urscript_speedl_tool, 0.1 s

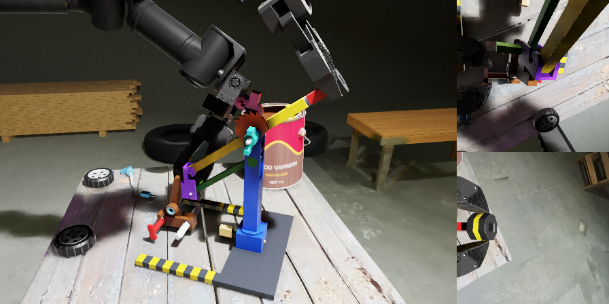R 163 122 511, 59 80 -3, -22 13 -97, 39. L -99 383 660, -48 82 -31, -87 -40 28, 22. Camera 467, 0 41 91, 100 0 0

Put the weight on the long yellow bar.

speedl(in_tool([0.000, 0.000, 0.000, 0.00, 0.00, 0.00]), a=5) # right
rq_move(255) # right
speedl(in_tool([0.000, 0.000, 0.000, 0.00, 0.00, 0.00]), a=5) # left
rq_move(195) # left
